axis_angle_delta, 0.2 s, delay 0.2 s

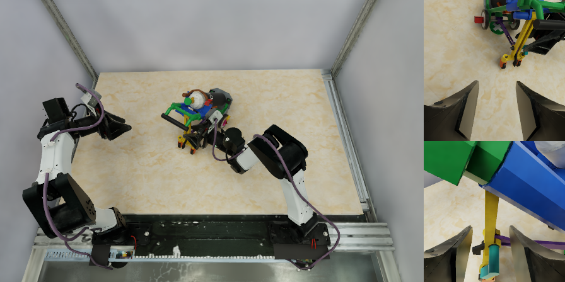R 358 74 113, 52 85 8, 84 -49 -21, 48. L 327 284 220, 57 -77 -28, -71 -64 30, 50. Camera -158 -46 946, 49 4 -87, 1 -100 -4

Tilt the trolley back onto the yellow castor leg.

right position: -1.6 -2.4 0.2; rotation: -0.24 0.94 0.24 0.2
left position: 0.0 0.0 0.0; rotation: -0.56 0.82 -0.11 0.1; gripper: 5.0
